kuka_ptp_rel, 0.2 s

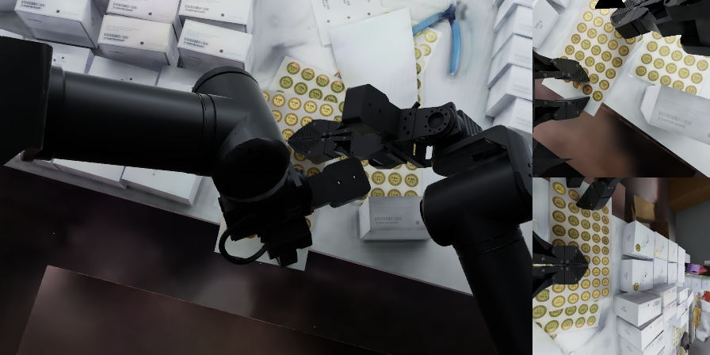R joints -44 -22 44 -77 -2 25 72, 513 33 24, -6 71 -70, 100 8 0, 0. L joints 73 162 59 -96 135 56 30, 367 27 16, 1 0 -100, -82 -57 -1, 30. Camera 232 6 895, 24 7 -97, 27 -96 0

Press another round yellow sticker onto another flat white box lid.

R: PTP_REL {A1 0.03, A2 -0.08, A3 -0.03, A4 -0.05, A5 -0.03, A6 -0.03, A7 0.04}
L: PTP_REL {A1 -0.21, A2 0.03, A3 0.17, A4 0.02, A5 0.05, A6 0.36, A7 -0.04}
